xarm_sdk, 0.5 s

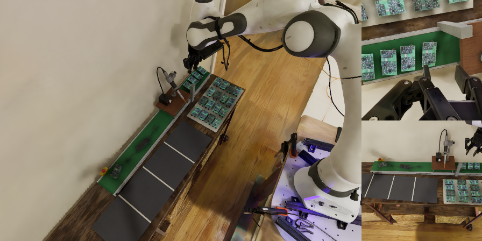R 674 -264 192, 2 13 -99, 21 97 13, 40. Camera 311 430 993, 27 -43 -86, -85 -53 0
arm.set_servo_cartesian([674.2, -264.4, 192.1, 172.6, -0.3, 167.8])
arm.set_gripper_position(386)

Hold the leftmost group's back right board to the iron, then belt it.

arm.set_servo_cartesian([611.7, -254.9, 209.5, 171.9, -1.2, 166.7])
